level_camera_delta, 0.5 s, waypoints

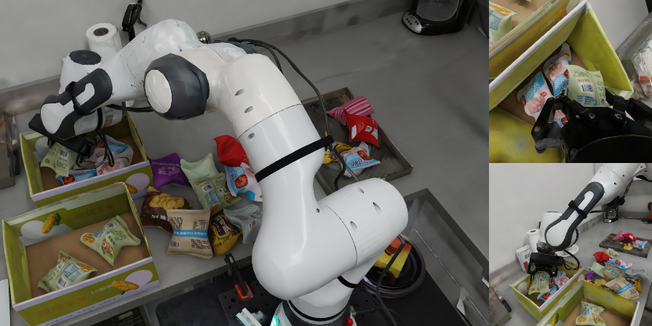R -491 982 864, -38 92 -5, -87 -34 35, 80. Camera 1103, -1 76 65, 100 1 0

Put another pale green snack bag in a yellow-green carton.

R483547515503499498508
